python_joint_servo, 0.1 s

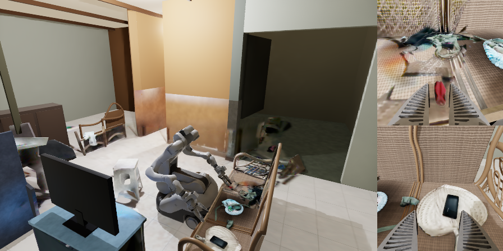R joints -94 -27 49 -133 35 -53 24, 412 -477 181, 78 6 -62, 7 -100 0, 98. L joints 91 16 -8 -135 -13 46 -6, 414 250 36, 73 -13 -67, -18 -98 0, 47. Camera 887 -1717 1359, -43 85 -30, 89 45 0
right.servo_j([-1.635, -0.467, 0.850, -2.330, 0.611, -0.927, 0.418])
right.gripper.move(0.098)
left.servo_j([1.581, 0.271, -0.133, -2.355, -0.219, 0.810, -0.111])
left.gripper.move(0.047)

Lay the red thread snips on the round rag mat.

right.gripper.move(0.100)
left.servo_j([1.570, 0.270, -0.120, -2.317, -0.210, 0.778, -0.109])
